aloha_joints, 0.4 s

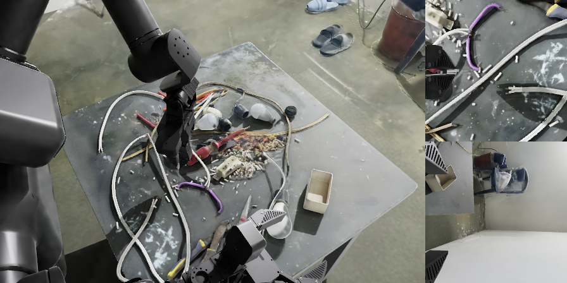R joints 7 -6 -11 -160 -18 73 3, 476 -225 232, 94 16 -29, 16 -99 -2, 108. L joints 41 155 29 -125 45 19 -39, 343 146 78, 0 0 -100, -77 63 1, 7. Camera 183 -428 897, 26 57 -78, 92 -40 1
[0.715, 2.698, 0.504, -2.186, 0.786, 0.326, -0.685, 0.07, 0.127, -0.111, -0.190, -2.787, -0.308, 1.281, 0.055, 1.00]

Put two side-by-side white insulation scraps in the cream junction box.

[0.770, 2.713, 0.561, -2.099, 0.865, 0.349, -0.632, 0.01, 0.127, -0.111, -0.190, -2.787, -0.308, 1.281, 0.055, 1.00]
